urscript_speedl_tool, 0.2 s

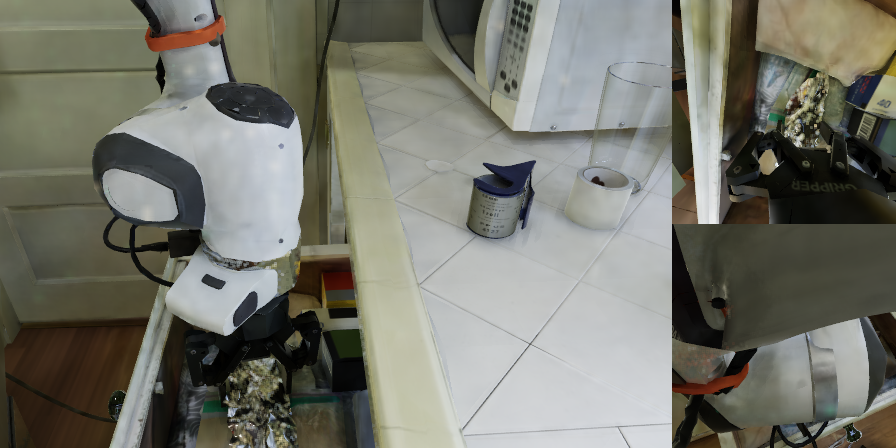R -92 490 399, -7 100 0, 95 7 30, 69. Camera 319, 0 55 83, 100 0 0

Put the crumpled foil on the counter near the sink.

speedl(in_tool([0.000, 0.000, 0.000, 0.00, 0.00, 0.00]), a=5)
rq_move(173)
